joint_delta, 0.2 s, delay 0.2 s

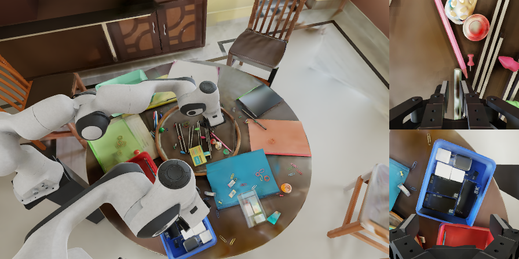R joints 1 -40 -1 -153 0 113 45, 332 -305 317, 0 0 -100, -100 -2 0, 85. L joints -19 73 -13 -41 15 120 39, 756 -39 52, 12 -5 -99, -92 38 -13, 15. Camera 242 -466 1122, 35 38 -86, 74 -67 0

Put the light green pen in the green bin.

L508490498465501531500499
